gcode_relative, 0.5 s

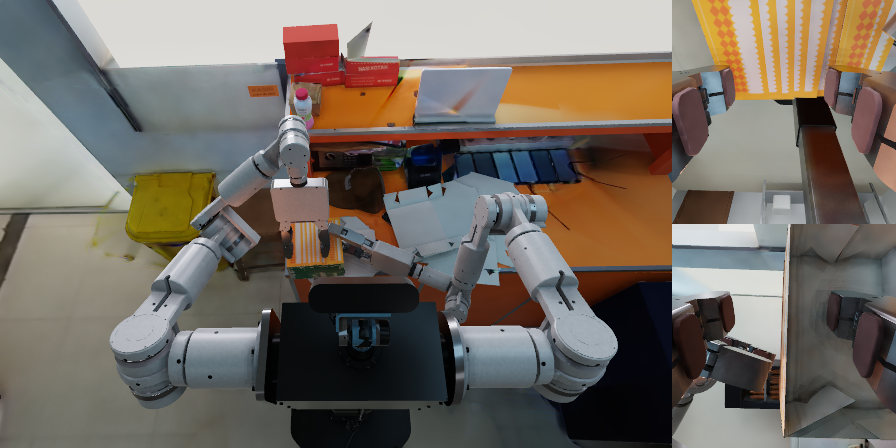R 445 68 120, 42 91 0, 1 0 -100, 101. L 376 142 144, -31 0 -95, -1 -100 0, 102. Camera -125 28 1280, 47 2 -88, 0 -100 -2

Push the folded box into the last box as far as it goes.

T1 G91 G1 X-16.8 Y-23.3 Z1.3 A-0.1 B0.1 C0.1 S100.3
T2 G91 G1 X0.0 Y0.0 Z0.0 A0.0 B0.0 C0.0 S102.0
